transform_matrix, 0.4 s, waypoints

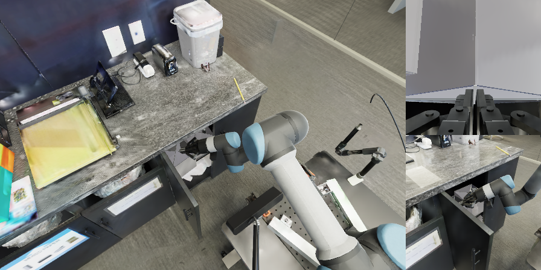R 753 257 -203, 53 70 -48, -79 61 1, 3. Camera 201 475 812, 47 -29 -83, -53 -85 -1
matrix: -0.300 -0.794 0.529 0.753 -0.375 0.608 0.700 0.257 -0.877 0.011 -0.480 -0.203; gripper: 0.003

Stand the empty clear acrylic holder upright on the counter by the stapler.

matrix: -0.480 -0.773 0.414 0.666 -0.400 0.613 0.681 0.242 -0.780 0.161 -0.604 -0.161; gripper: 0.000
